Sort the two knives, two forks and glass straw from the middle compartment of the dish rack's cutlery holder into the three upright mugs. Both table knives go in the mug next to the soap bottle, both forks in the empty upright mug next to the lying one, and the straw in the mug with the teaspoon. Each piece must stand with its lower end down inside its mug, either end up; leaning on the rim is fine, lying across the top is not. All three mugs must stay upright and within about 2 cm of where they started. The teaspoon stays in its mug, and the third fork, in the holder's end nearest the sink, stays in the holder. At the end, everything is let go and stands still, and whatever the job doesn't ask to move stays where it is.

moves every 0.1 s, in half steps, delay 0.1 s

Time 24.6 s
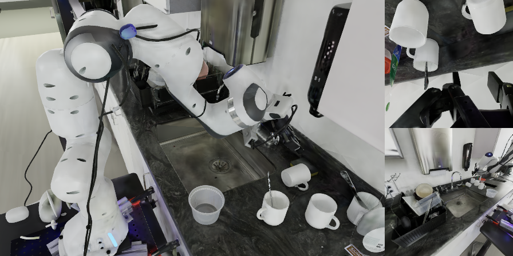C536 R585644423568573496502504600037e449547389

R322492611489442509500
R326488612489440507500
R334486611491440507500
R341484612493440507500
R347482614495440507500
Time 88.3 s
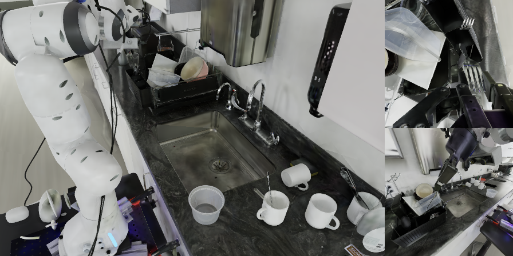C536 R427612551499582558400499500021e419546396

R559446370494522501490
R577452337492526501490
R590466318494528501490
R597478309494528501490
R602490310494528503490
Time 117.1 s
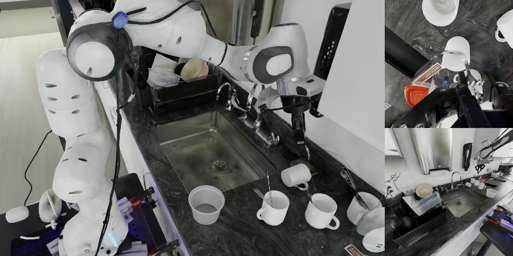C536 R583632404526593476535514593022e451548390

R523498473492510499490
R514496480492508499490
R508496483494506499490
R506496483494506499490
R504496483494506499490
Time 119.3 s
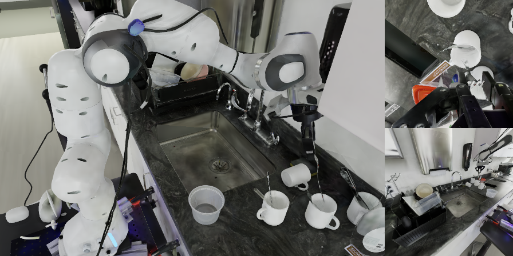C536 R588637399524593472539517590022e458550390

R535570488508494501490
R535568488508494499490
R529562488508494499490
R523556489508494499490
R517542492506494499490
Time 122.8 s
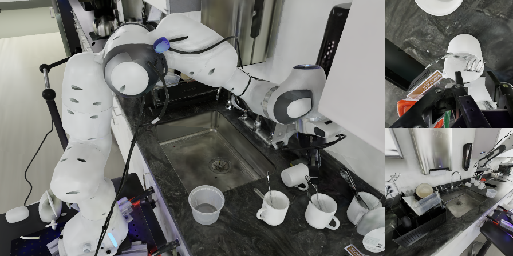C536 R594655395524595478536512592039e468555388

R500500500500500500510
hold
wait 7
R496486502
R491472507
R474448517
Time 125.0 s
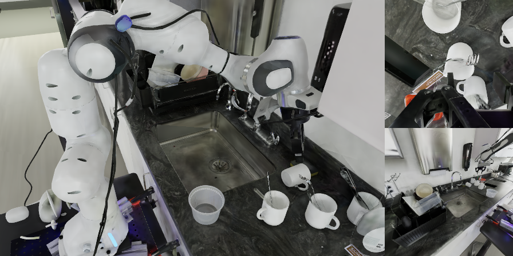C536 R580638402525594478536512593050e451548389

R493502507
R495500507
R495500507
R495498507
R497498504
hold
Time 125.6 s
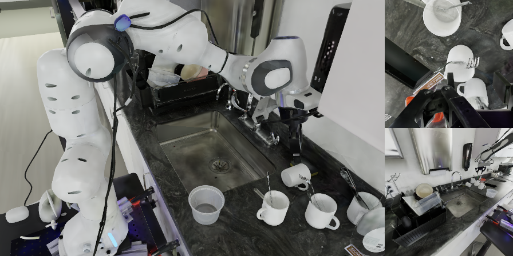C536 R579639403524595478536512592050e451548389

hold
hold
hold
hold
hold
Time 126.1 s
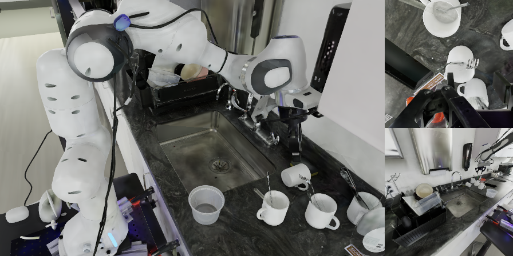C536 R579639403524595478536512592050e451548390

hold
hold
hold
hold
hold
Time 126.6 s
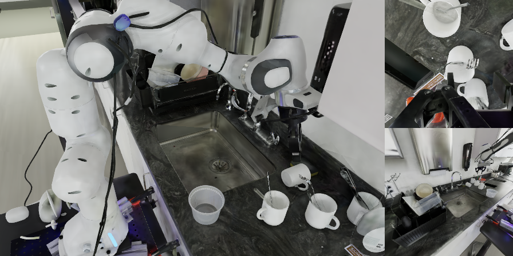C536 R579639403524595478536512592050e451548390

hold
hold
hold
hold
hold
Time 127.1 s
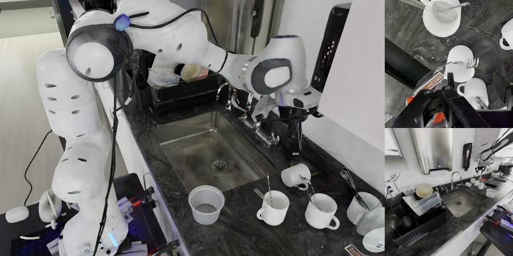C536 R579638403524595478537512592050e451548390

done
